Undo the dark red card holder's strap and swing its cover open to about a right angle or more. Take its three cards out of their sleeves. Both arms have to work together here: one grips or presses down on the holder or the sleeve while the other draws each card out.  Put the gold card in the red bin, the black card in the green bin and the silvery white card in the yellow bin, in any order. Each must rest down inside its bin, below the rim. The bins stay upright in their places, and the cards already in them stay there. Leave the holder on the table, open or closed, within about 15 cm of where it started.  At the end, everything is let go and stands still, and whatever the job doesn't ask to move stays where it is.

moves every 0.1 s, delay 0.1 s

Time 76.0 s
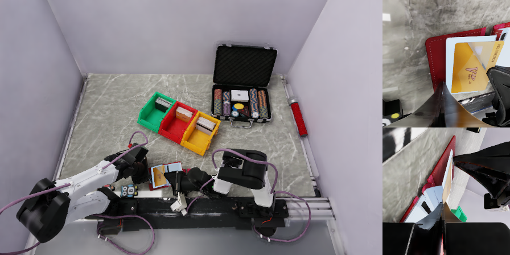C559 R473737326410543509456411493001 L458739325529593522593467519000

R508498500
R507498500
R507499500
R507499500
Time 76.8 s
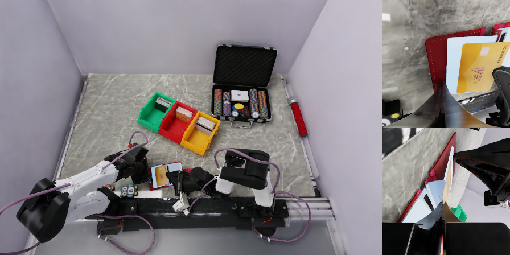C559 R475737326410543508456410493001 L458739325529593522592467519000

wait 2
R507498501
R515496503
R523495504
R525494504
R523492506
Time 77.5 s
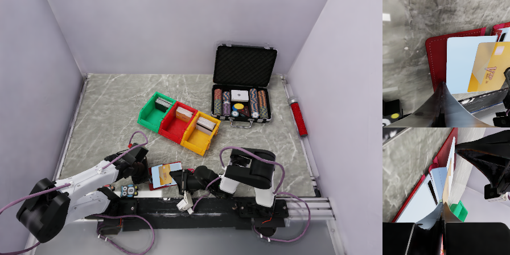C559 R480735327410543508456410493001 L458739325529593522592467519000

R521490508500500499500
R512483516497506494500
R504477522493511489500
R499477526490516485500
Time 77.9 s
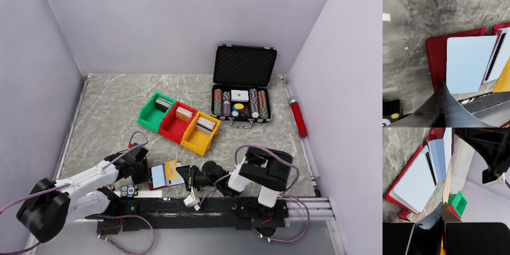C559 R486731330410543510457410494001 L458739325529593522592467519000

R499481532487521481500
R505497532483523476500
R512508532481525472500
R514508532481526473500
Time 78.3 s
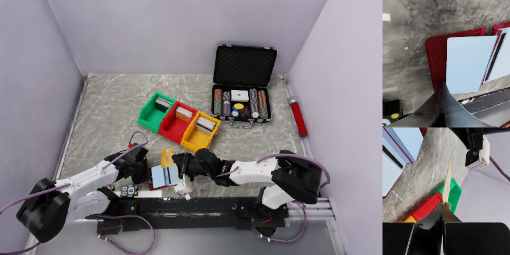C559 R481716339416550519450414507001 L458739325529593522592467519000

R514502532483526475500
R513502533483526476500
R513505534483526475500
R514509534483526475500
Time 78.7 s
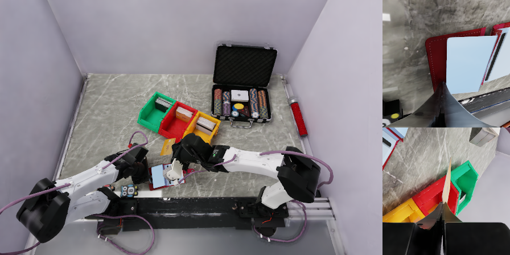C559 R481710347428564527442423527001 L458739325529593522592467519000

R515508533484526475500
R516508531485526476500
R516506531485526476500
R516506531485526476500
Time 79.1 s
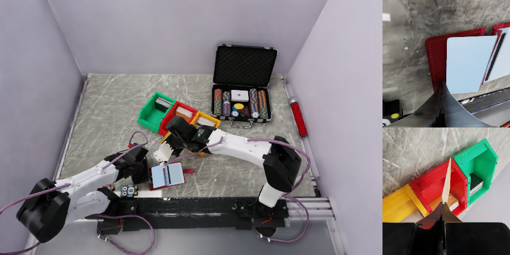C559 R480707360448580530439441552001 L458739325529593522592467519000

R516506532485525476500
R517507535486524477500
R519508536486522478500
R520509529488518480500
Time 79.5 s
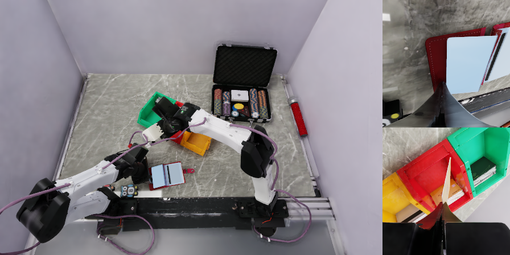C559 R478705373466590529444456571001 L458739325529593522592467519000

R521521525491512484500
R520532520493508486500
R518533514495504489500
R510533511497503492500
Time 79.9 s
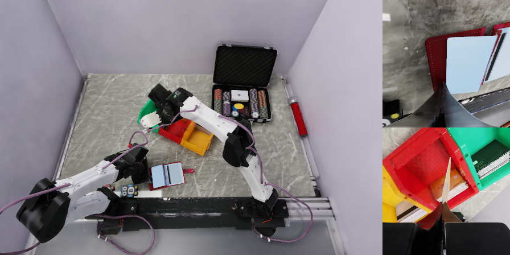C559 R481708382478594525449467580001 L458739325529593522592467519000

R507531507499501494500
R504530504500500495500
R503527503500500496500
R501522503501500497500
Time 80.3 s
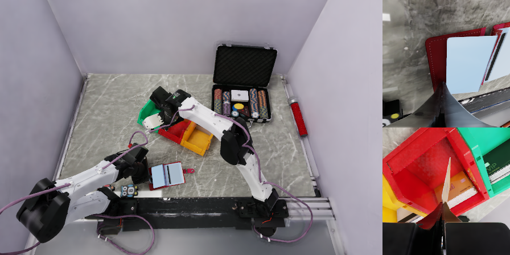C559 R483715384482596523450471582001 L458739325529593522592467519000

R500519504502500497500
R501519504501500497500
R502517503501500497500
R502517503501500497500
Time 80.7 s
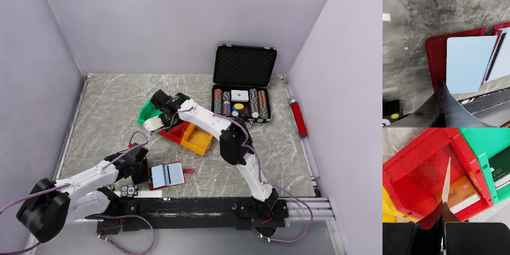C559 R483720384482596523450471582001 L458739325529593522592467519000

R503519502501500496500
R503518502501500496500
R503514503501500496500
R503512502501500497500
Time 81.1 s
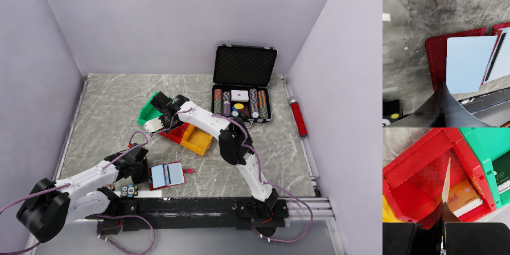C559 R482722384482596523450471582001 L458739325529593522592467519000

R503510502501500496500
R504510501500500496500
R504508502500500496500
R504508502500500496500
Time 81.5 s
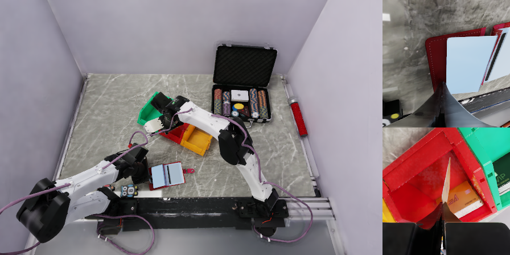C559 R482723384482595523450470581001 L458739325529593522592467519000

R503508501500500496500
R503507501500500497500
R502505501
hold
R501498500
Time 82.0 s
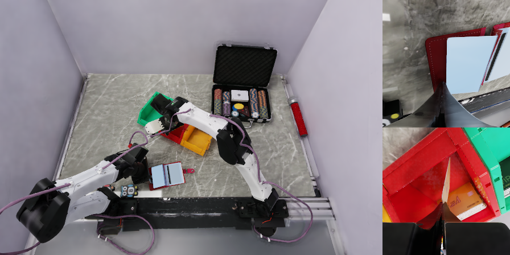C559 R483726385484596523449472581001 L458739325529593522592467519000

R500498500
R500498499
R500498499
R500498500
R500498500
R499498500
R499498500
R499498500
R499498500
R499498500
R499498500
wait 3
R500499500500500500534
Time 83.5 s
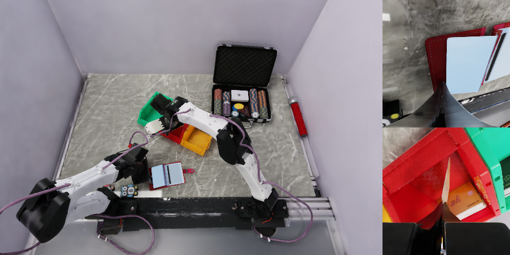C559 R483726385485596523449472581001 L458739325529593522592467519000

R500499500500500500534
R500489500500500500529
R500480500
R500466500
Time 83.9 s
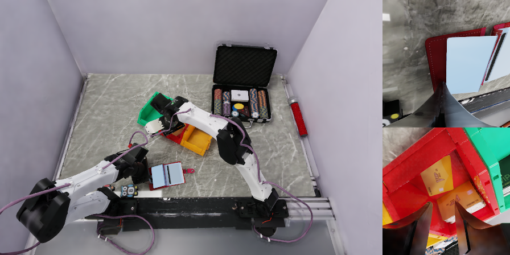C559 R483724385484596524449472581034 L458739325529593522592467519000

R501459499
R504472497
R507477495497500496500
R509484493495500494500
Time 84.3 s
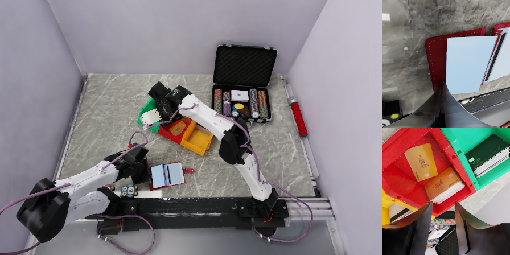C559 R481709387479594528451465580034 L458739325529593522592467519000

R511491479500497498500
R512498465506495503500
R514505466506495503500
R498487469514493513500
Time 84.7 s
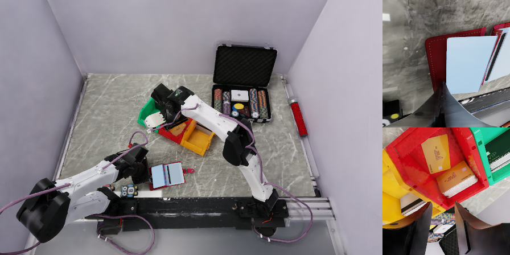C559 R488710379486596523448473581034 L458739325529593522592467519000

R481477478521491522500
R489489479517493517500
R491491474517493516500 L500495500
R487489475518493518500 L499488500
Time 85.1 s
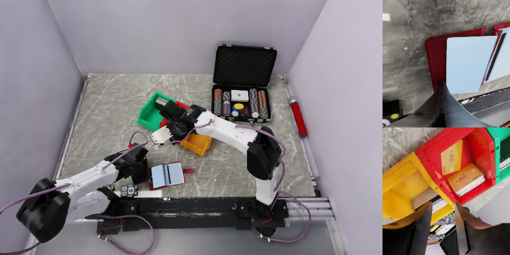C559 R490707369474591532446459573034 L458739325529593522592467519000

R492495474516494516500 L499485500
R494495469515493516500 L500479501500499503500
R492492469516494517500 L503473505500499504500
R495496468516495516500 L506470509501499504500
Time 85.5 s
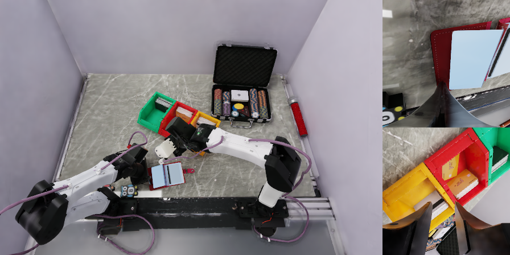C559 R490708358462583540446445563034 L457738323527594520593469519000

R496500465515495516500 L509473510500499509500
R496502466515496516500 L510478509498499514500
R498504468513497516500 L510481509498498517500
R499507468512498516500 L511482513499497518500
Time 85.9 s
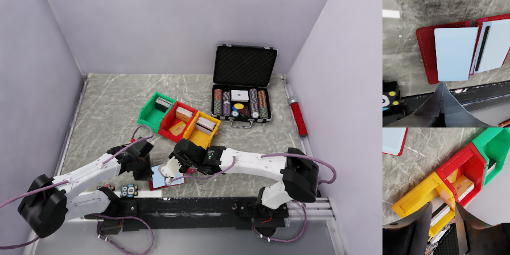C559 R491711346451575545445433551034 L460731326520596518596477517000

R499508468511499517500 L510484514499496519500
R499509470510500516500 L511482515500496517500
R500512469510500516500 L515486518501496514500
R500512470509501517500 L517490519502496510500
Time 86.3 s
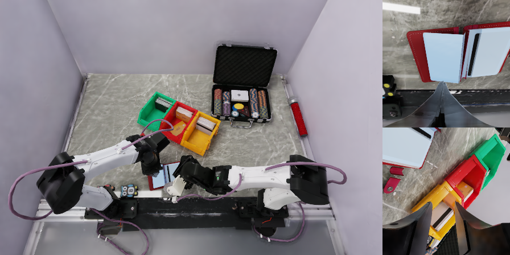C559 R493716335444568547446426541034 L464729329505599514598493517000

R502512472509501517500 L518492519502496508500
R501515475507502516500 L520495520503497505500
R500517480506503515500 L520497520504497503500
R501520484504503513500 L519498518504498501500
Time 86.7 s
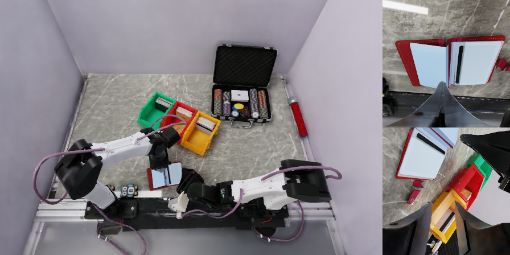C559 R493723325436559550450419532034 L469729334497599513598501519000

R502514490503504512500 L516497515504498501500
R500509495502504511500 L513499512504499500500
R498506499501504511500 L511501510505499499500
R499509500500504509500 L509502508505499499500
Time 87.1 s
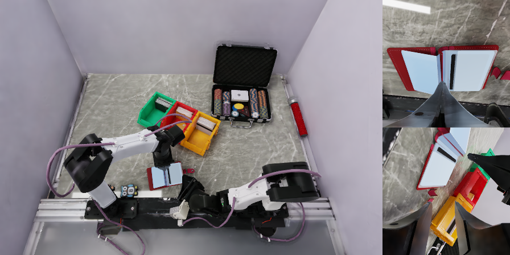C559 R493730320433554552454416528034 L472732336494599511598504519000

R502508500499503507500 L508501507505499499500
R502506499499503507500 L506502505504499500500
R502505499499503507500 L504504503503499501500
R503508499499503505500 L502505502503499501500
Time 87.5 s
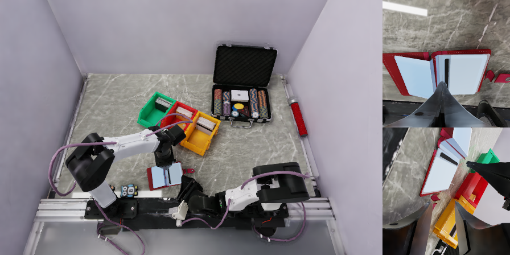C559 R492732320433552552456415528034 L474732338496599513598501519000

R504511499500502504500 L501507501503499502500
R504510499500502504500 L501506501503499501500
R503508498500502505500 L502504502503499501500
R504504499500502504500 L502502502503498501500
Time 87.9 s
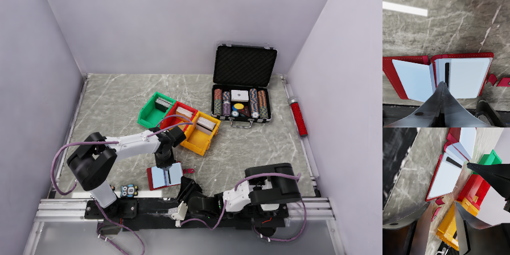C559 R492735320433552553457414528034 L474735337496599513598502519000

R504500499500502505500 L502500503503498501500
R505499500499502505500 L502499502503499501500
R505499500499502504500 L501499502502499502500
R505500499500502504500 L501499501502499502500
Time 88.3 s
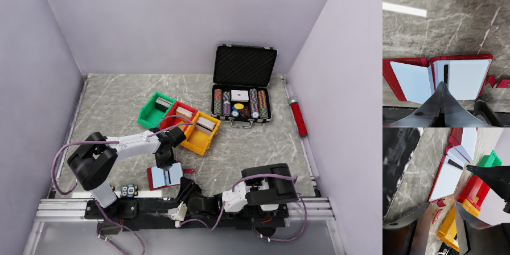C559 R491736320432551553457414528034 L474735338496599514598501519000

R504500500500502503500
R502499499500502503500 L501498501
L500498502
L500498502
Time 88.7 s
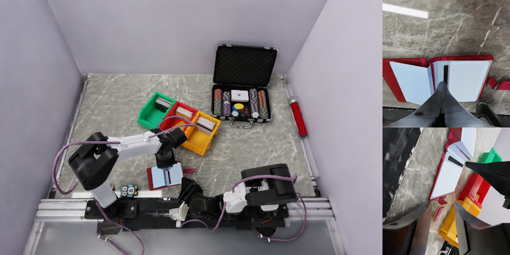C559 R492736320431549554461413529034 L475736338495599515598502520000

L500498501
R501502500 L501498501
L501498501
L502498502
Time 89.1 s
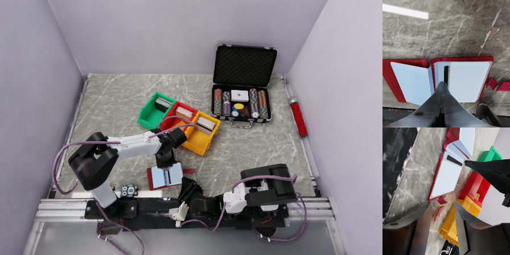C559 R493736320431548554462412529034 L474736338494599515598503520000

L502498502
L502498501
hold
hold
hold
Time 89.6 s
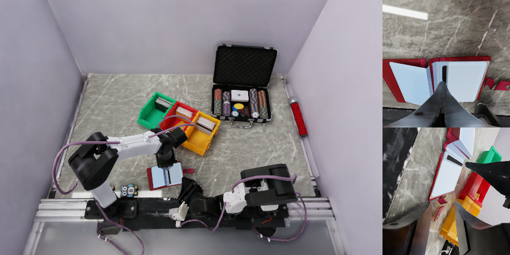C559 R493736320431548554462412529034 L475735338495599516598502520000

L500502500
L500505500
L500508499
L499511498
L499510498
L499509498
L497508497
L497508497
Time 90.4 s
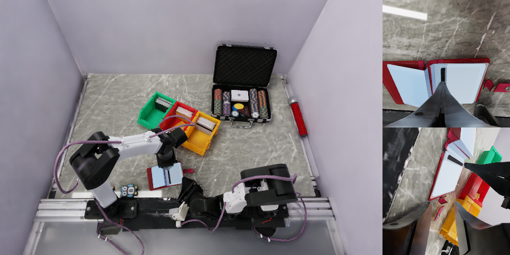C559 R493736320432549554461413529034 L475736339495599516598502520000

L497508496
L496508496
L496507496
L498504497
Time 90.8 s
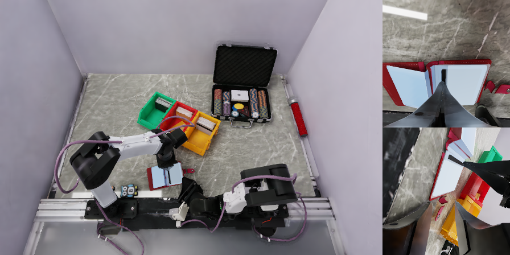C559 R493736320432549554461413529034 L475737338495599516598502520000

hold
hold
L500502500
L500504499
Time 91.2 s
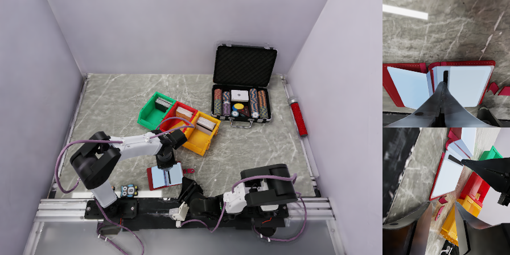C559 R493736320432549554461413529034 L475738338495599516598502520000

L500506499
L500507499
L500505499
L500504500
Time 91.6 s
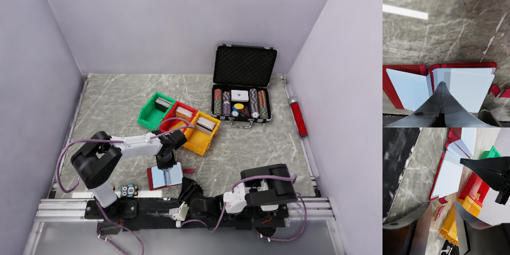C559 R493736320432549554461413529034 L474739338494599516598502520000

L500504500
L500504500
L500504500
L500504499
L500503500
L500503500
R497500500 L500503500
R494500499 L500503499
R491500502 L500503499
R488499504 L500503500
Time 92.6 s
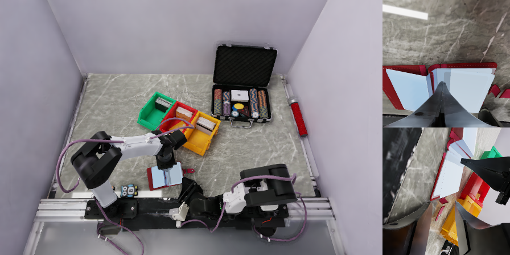C559 R493736320432549554460413529034 L474739338495599516598502520000

R486496506 L500503500
R487495508 L500503500
R489495508 L500503499
R489496509 L500503499
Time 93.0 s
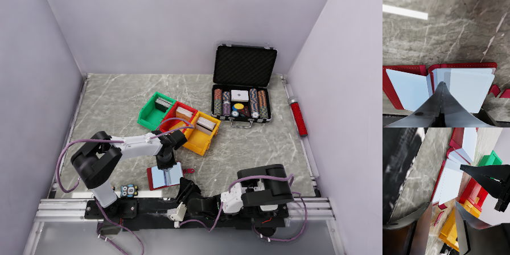C559 R490737320432550553459413529034 L474739338495599516598502520000

R489496509 L500503500
R489496509 L500503499
R489495509 L500503500
R490495509499501503500 L500503500
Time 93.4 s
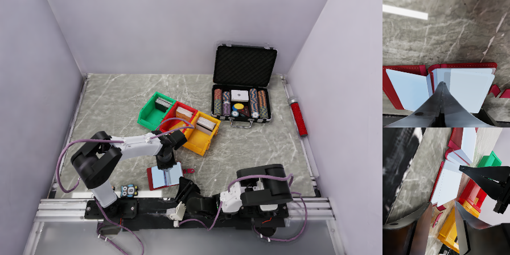C559 R490737321432550553458413528034 L474739338495599516598502520000

R490495509499502503500 L500503499
R490495509499502503500 L500503499
R490495509499502503500 L500503499
R490495509499502503500 L500503499
R490495509499502503500 L500503499
R490495509499502503500 L500503499
R492495507498502503500 L500503499
R494495506498502503500 L500503499
R497495504498502503500 L500503499
R499495503499502503500 L500503499
R501494501499502503500 L500503499
R503495499498502503500 L500503499
R503495500498502503500 L500503499
R503495501498502503500 L500503499
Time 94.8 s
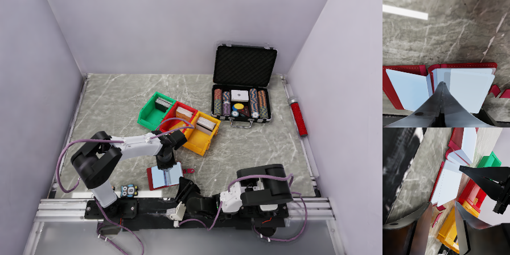C559 R490737321432550553458414527034 L474739338494599516598502520000

R503495501498502503500 L500503499
R503496501499502503500 L500503499
R502496501499502503500 L500503499
R502496501498502503500 L500503499
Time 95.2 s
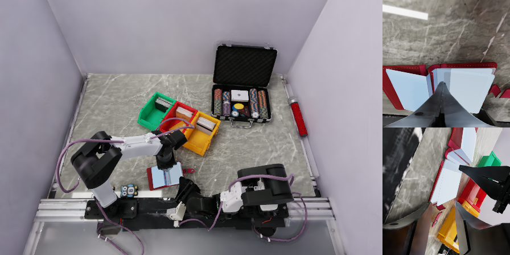C559 R490737321432550553458414528034 L474739338494599516598502520000

R501495501499502503500 L500503499
R501495501499502503500 L500503499
R501498501 L500503499
R502501501 L500503499
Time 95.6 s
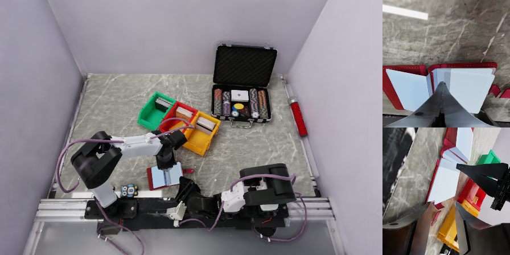C559 R490735321431549553461413529034 L474739338494599516598502520000

L500503499
L500503499
L500503499
L500503499
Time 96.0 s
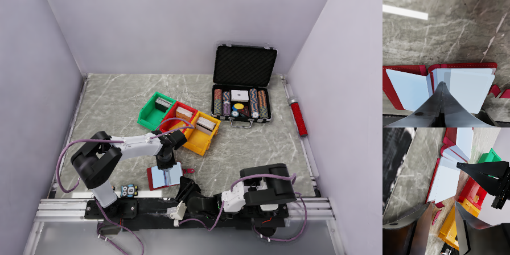C559 R491735321431549554461413530034 L474739338494599516598502520000

R498501502 L500503499
R495500503 L500503499
R493500505 L500503499
R491500506 L500503499
R489500507 L500503499
R486498508 L500503499
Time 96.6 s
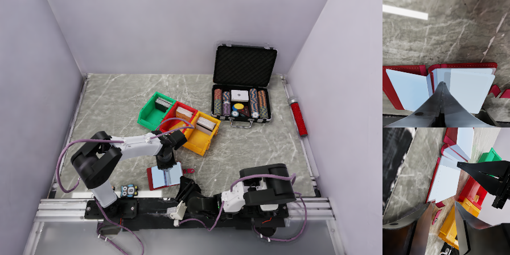C559 R491736321432549554461413530034 L474739338494599516598502520000

R486497506 L500503499
R486497504 L500503499
R489498502 L500503499
R489499501500497500500 L500503499
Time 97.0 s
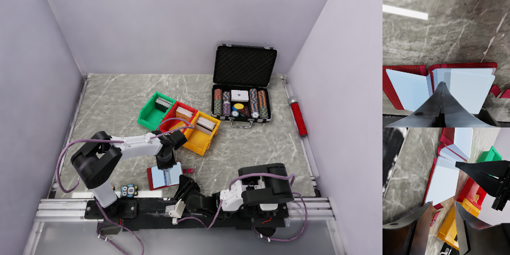C559 R490736322432549555461413530034 L474739338494599516598502520000

R489498501
R489498501
R491498501
R494498501
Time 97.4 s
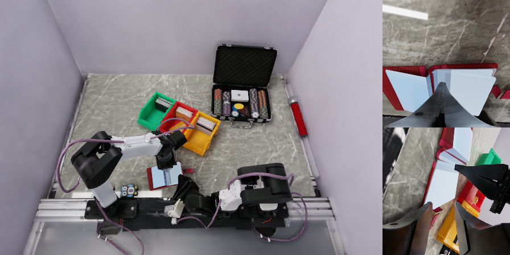C559 R489736323432549554461413530034 L474739338494599516598502520000

R497499500
R498499500
hold
hold
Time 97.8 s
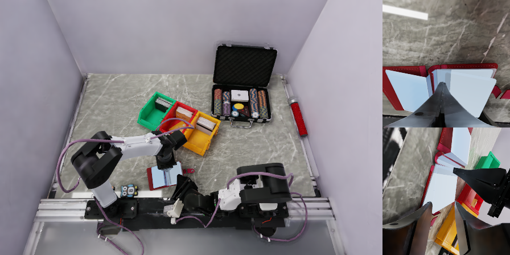C559 R487735323431549553460413529034 L474739338494599516598502520000

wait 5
L500494499
L500486499
L498478497500500499500
L495470496500500497500
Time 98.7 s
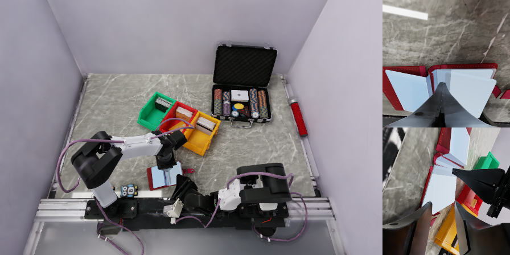C559 R487735323431549553460413529034 L474739338494599516598502520000

L486466487502500490500
L479465480505500482500
L479473480504500484500
L476482480503501482500
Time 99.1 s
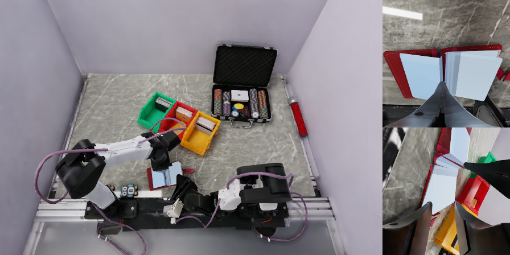C559 R487735323431549553460413529034 L469733333502598518598494521000

L481489483503502482500
L482496483502502486500
L485495485503503486500
L492495491504504486500
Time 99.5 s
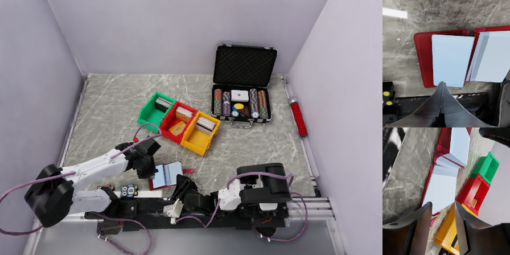C559 R487735323431549553460413529034 L461732328513597520596482523000

L489500491503503487500
L493498493502503490500
L500499497502504492500
L505501501502504495500
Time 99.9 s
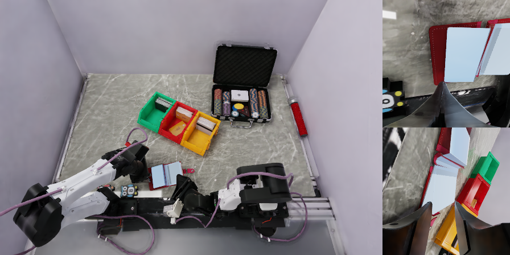C559 R487735323431549553460413529034 L456733324523595522593472523000

L505505501502504496500
L505502503502503497500
L505501504502502497500
L506501504502502496500
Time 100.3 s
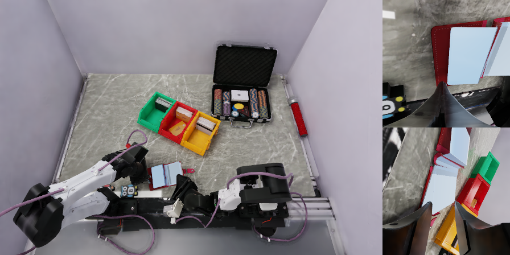C559 R487735323431549553460413529034 L456736324525594522593471522000

L505503503502502497500
L505503503502502497500
L505500504502502497500
L506497504502502496500
